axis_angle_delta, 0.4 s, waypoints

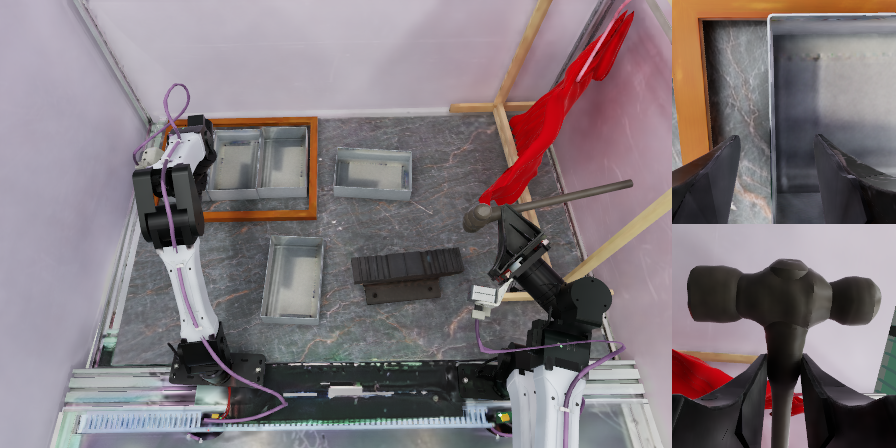R 229 -234 322, 74 67 11, -26 13 96, 26. L 431 460 31, -3 62 -78, 100 6 0, 54. Camera -165 30 998, 48 4 -88, 5 -100 -2

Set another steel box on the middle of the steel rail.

right position: -0.2 0.0 0.7; rotation: -0.17 -0.97 -0.19 2.4; gripper: 0.0
left position: 0.4 -1.5 5.9; rotation: 0.10 -0.20 -0.97 11.3; gripper: 5.5
